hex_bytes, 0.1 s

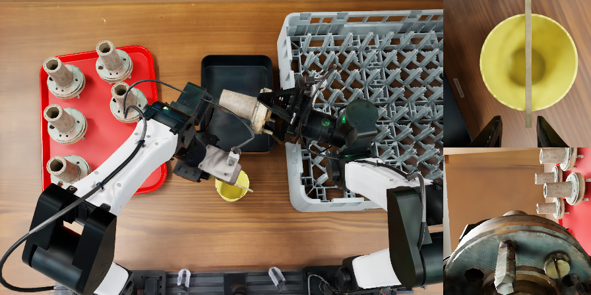R 83 695 301, -94 2 33, 1 100 -3, 93. L -18 806 201, 40 91 -14, -40 3 -92, 28. Camera 909, 0 95 30, 100 0 0

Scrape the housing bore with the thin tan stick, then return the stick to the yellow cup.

80080080080080080073C7FE7F97FC800800800B8E
